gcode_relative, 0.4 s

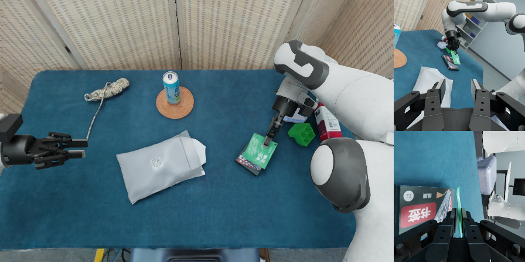R 497 -233 90, -78 39 -49, -44 22 87, 8. L 395 316 264, 14 -96 -26, -78 -27 56, 40. Camera 199 -2 858, 39 1 -92, 3 -100 0

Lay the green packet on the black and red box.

T1 G91 G1 X-0.5 Y0.3 Z-24.8 A0.0 B0.0 C0.0 S4.7
T2 G91 G1 X0.0 Y0.0 Z0.0 A0.0 B0.0 C0.0 S39.9
